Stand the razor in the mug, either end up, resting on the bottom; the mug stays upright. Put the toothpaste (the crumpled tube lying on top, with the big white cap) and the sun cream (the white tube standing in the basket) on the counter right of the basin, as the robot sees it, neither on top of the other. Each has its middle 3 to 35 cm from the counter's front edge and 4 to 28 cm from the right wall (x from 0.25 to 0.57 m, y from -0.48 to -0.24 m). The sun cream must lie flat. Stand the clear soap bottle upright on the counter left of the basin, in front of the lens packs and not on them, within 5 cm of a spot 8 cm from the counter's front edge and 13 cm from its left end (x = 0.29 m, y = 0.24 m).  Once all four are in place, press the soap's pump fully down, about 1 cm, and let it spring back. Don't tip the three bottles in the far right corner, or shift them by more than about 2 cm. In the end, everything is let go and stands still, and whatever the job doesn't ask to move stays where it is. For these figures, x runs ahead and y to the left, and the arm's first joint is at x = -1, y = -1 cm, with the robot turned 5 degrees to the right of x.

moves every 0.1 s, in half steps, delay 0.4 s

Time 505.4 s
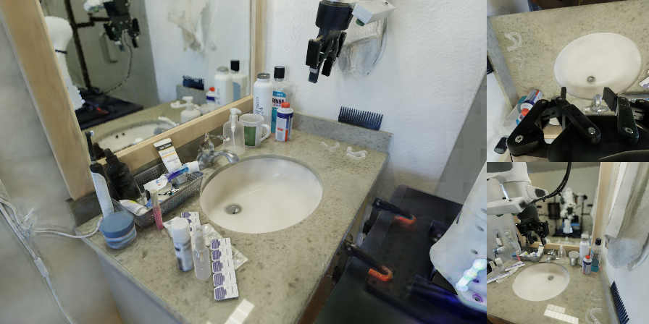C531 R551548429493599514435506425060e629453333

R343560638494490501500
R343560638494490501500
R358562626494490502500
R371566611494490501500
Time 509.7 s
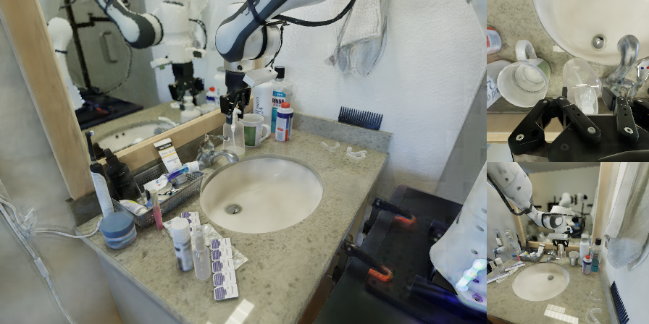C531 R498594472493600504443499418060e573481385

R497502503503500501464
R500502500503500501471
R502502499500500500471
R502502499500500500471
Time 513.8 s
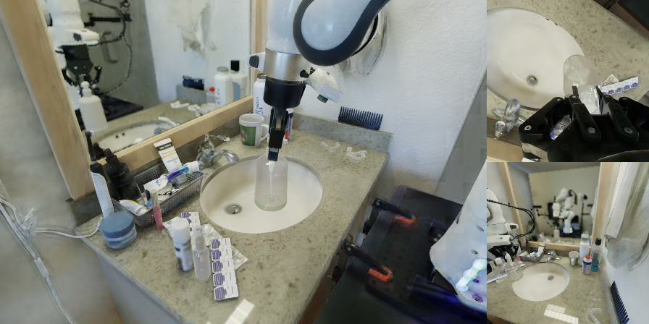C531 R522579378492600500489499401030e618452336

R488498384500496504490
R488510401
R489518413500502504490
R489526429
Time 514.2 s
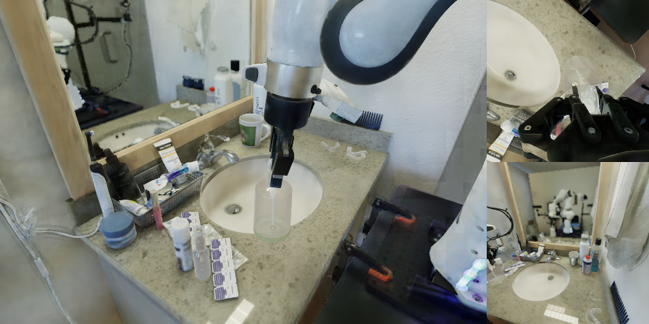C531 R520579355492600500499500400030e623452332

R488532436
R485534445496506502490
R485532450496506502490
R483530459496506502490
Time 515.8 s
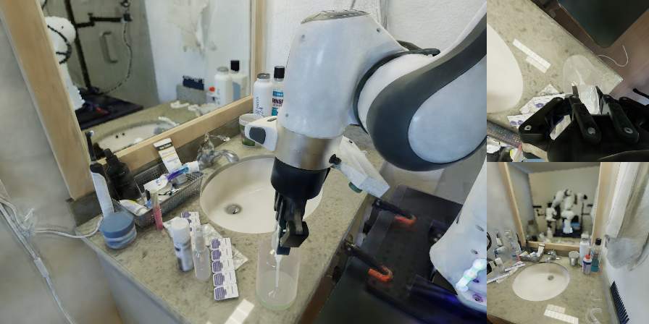C531 R521594333490599500502500400030e614452332

R487498495498502501526
R488496497498502501516
R493494499500502500506
R496494502
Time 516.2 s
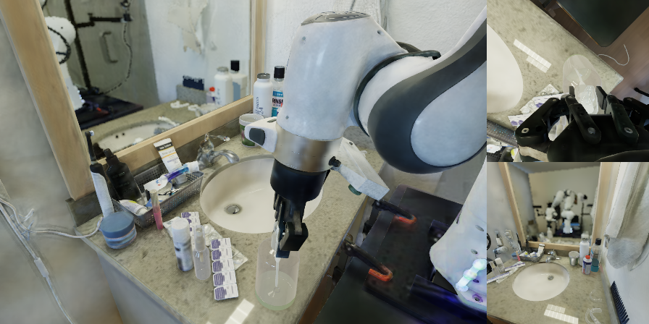C531 R521594332490599500501500400054e613452332

R502496504
R503498503
R506498504
R506498504
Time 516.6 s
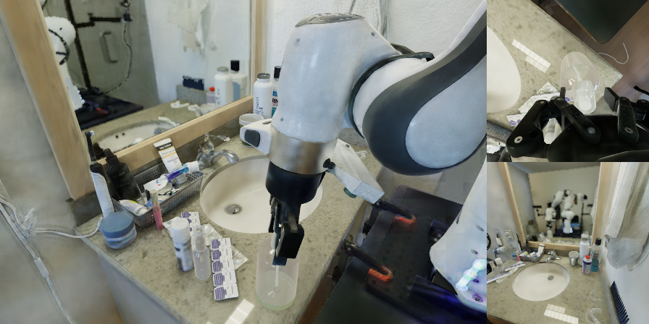C531 R519594332489599500500500400065e612452333

R506498504
R506498504
R505498502
R505498502
R503496501
R503496501
R501496502
hold
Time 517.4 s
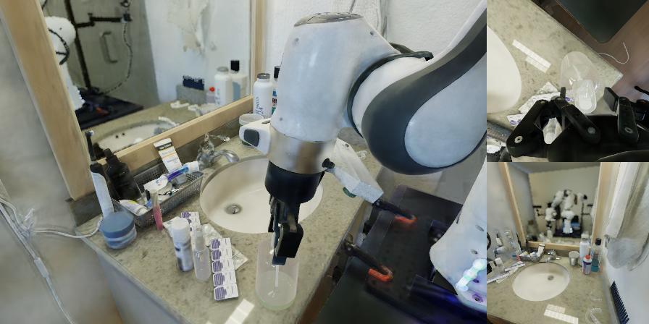C531 R519594332490599500500500400065e612452333

hold
hold
hold
hold
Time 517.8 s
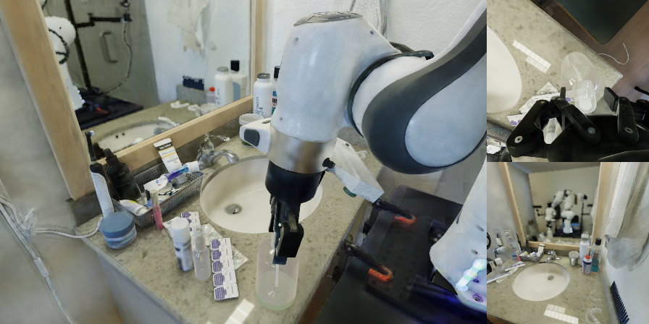C531 R519594332490599500500500400065e612452333

hold
R503486501
R504472500
R507430501
R509392501
R483384536502492499489
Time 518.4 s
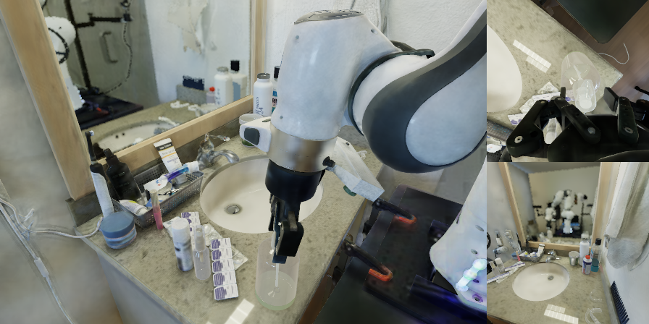C531 R520593332490600500499500400065e615452332

R456392571506484499489
R429434610511478495493
R410476636513476490500
R397508646513474484500
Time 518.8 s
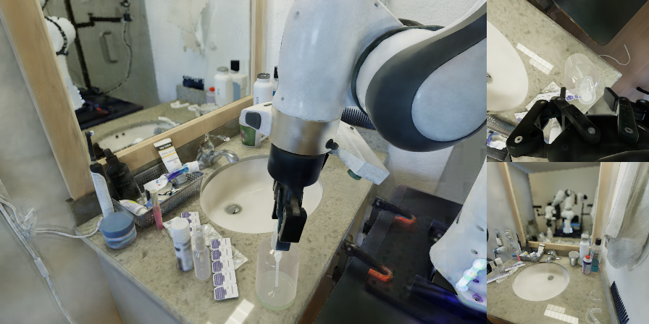C531 R520581336491600503499503400058e621452330

R386528646510474483500
R378536643507474482500
R374538643507474482500
R371538642510472483500
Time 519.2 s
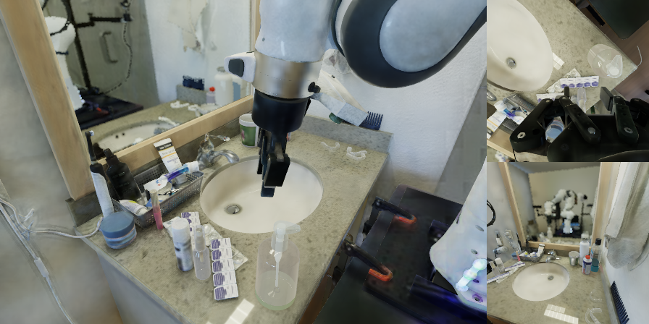C531 R512572354492599513507513401054e620452332

R369536642510472483500
R369546638511472485500
R371558635511472485500
R376574618511474485500
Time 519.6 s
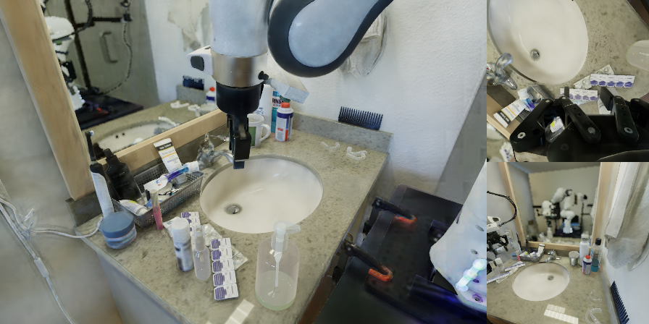C531 R498573378498598521519521404054e602454342

R384586601511474485500
R398590576508478488500
R407588557506480489500
R422578537504482490500
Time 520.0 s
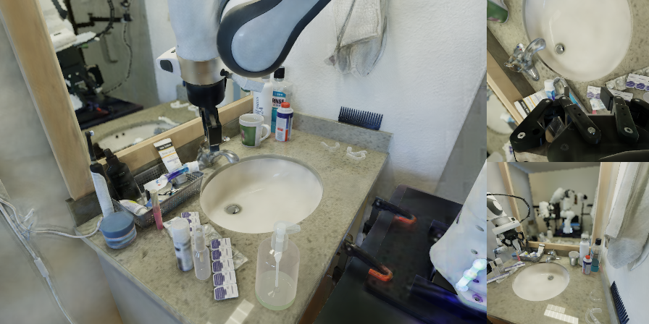C531 R484577400501595530531528409054e586460355

R432568524503484492500
R445556513503486492500
R456548508502488495500
R463538500500490496500
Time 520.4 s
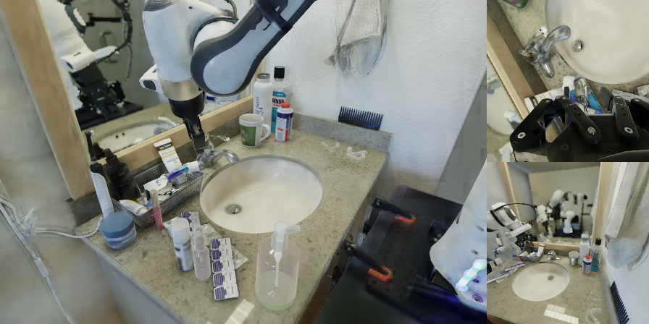C531 R473587412504593536539531414054e573469363

R469532498500490496500
R473526494498492496500
R479522492498492496500
R481522491498492496500
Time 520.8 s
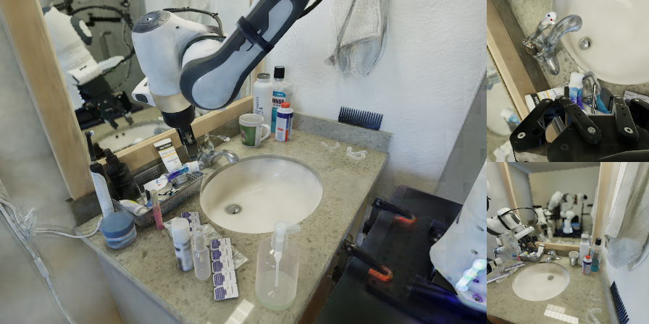C531 R469593415504592538542533415054e567474365

R483522490498492496500
R482522488497492497500
R485520489497494499500
R488516492
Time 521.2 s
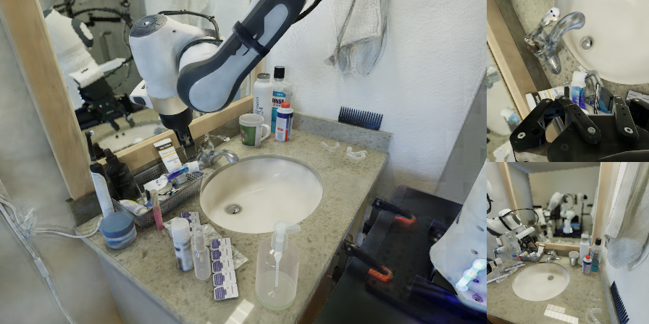C531 R468593416505592538543533416054e566476366

R492508497
R495502498
hold
hold
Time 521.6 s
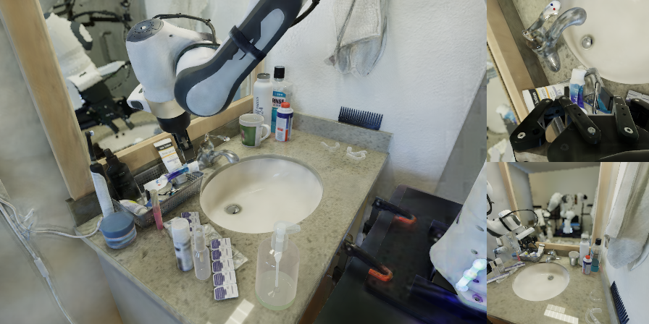C531 R466596415505592538546532417054e564477366

hold
hold
hold
hold
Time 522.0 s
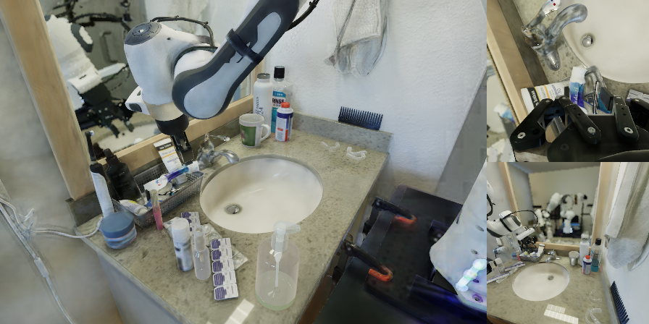C531 R465596415505592538546532417054e564478366

R504498498
R504498500
R506498499
R506498499
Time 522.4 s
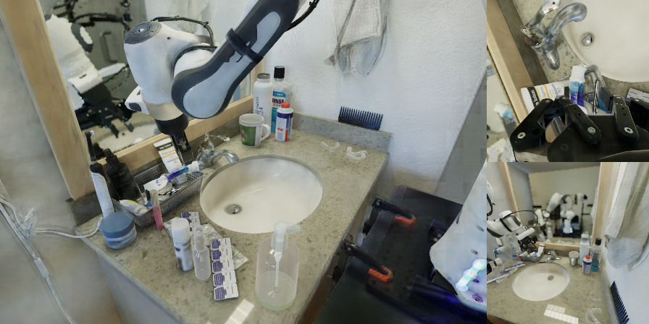C531 R465596415504593538546532417054e564478366

R506498498
R506498498
R506498498
R506498498
R504498498
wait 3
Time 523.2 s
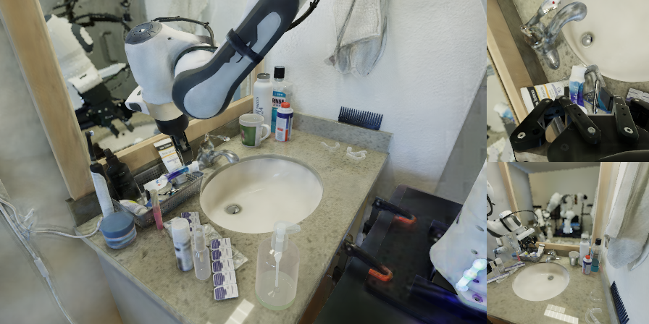C531 R465596415504593538546532417054e564477366

hold
hold
R499512507
R499524513
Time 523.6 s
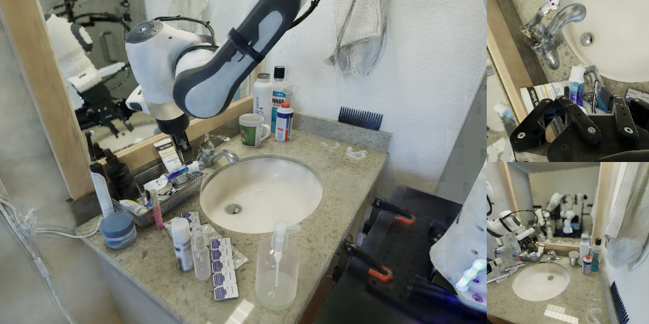C531 R466596415504593538546532417054e564477366

R498542520
R496558528
R493566529
R489568531
R484560529
R481550528
R477540527
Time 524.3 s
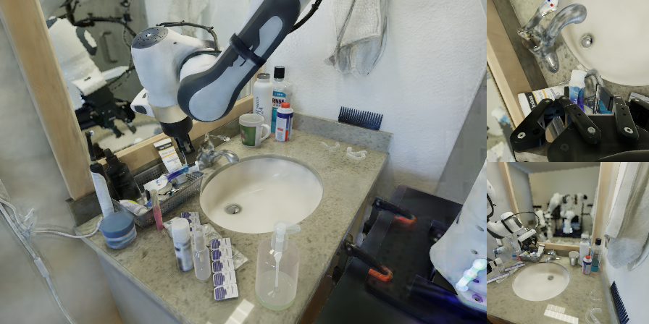C531 R467601417504593537545531416054e563479367

R476534525
R477530523
R478526520
R477522518
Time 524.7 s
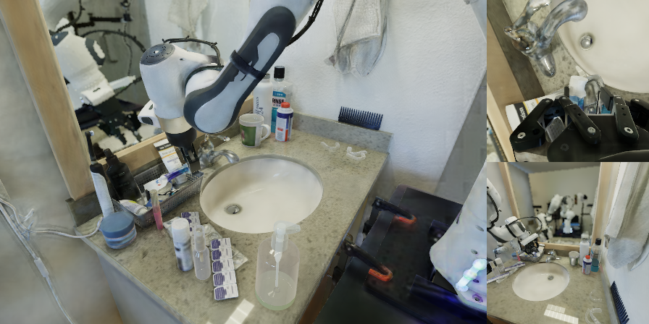C531 R468608419504593536545530416054e561482369

R479520518
R478518516
R480516515
R479514513
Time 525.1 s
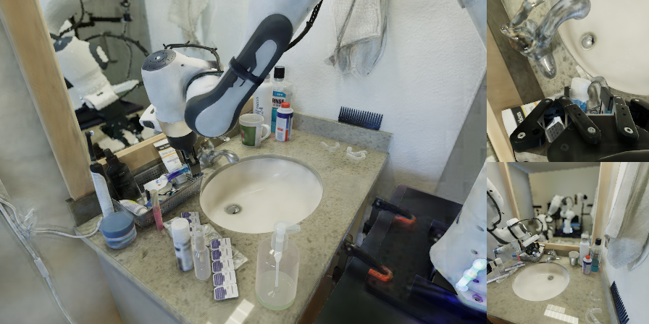C531 R468610421504593536545530416054e560484370

R479514513
R479514513
R479514513
R483514511504500498460
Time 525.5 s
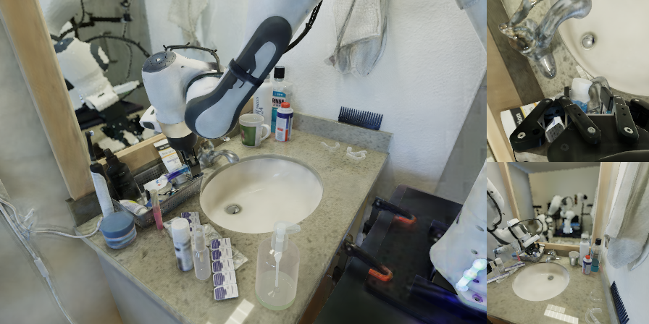C531 R468610421504593536545530416054e560484370

R488510507502500499460
R493506503502502499460
R498500501502502499460
R503498497502502499464
R505498496499502498464
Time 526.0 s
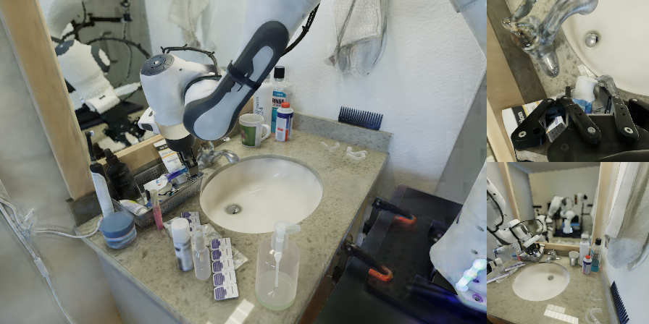C531 R466612423504593537547531417040e559486371

R505498496499502498464
R505498496
R505498496
R503498497
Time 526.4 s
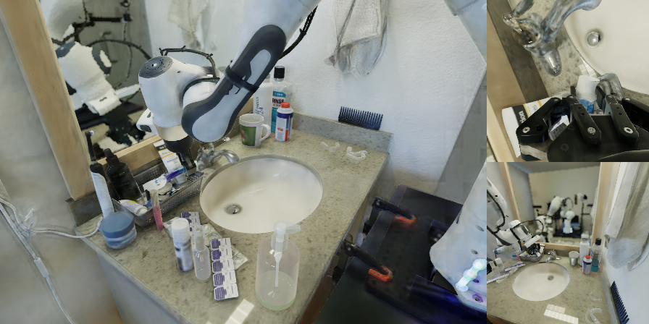C531 R465612423503593538547532417036e558487371

R503498497
R503498497
R502498499
hold
